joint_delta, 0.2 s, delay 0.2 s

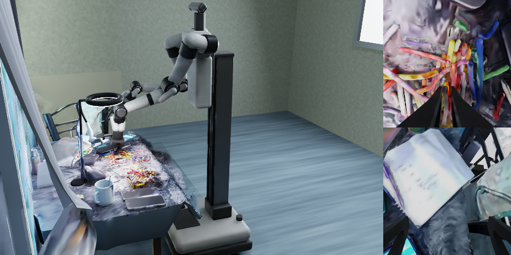R joints 20 14 -2 -122 -5 51 0, 526 -237 150, 73 -11 -67, 3 -98 20, 89. L joints -6 -24 10 -63 -19 64 -2, 520 56 29, 16 -12 -98, 0 -99 13, 10. Torso joints 720. Base. Camera 706 1908 835, -30 -89 -34, -95 31 0

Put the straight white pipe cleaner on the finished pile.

L495500505510499493500500 B500500500
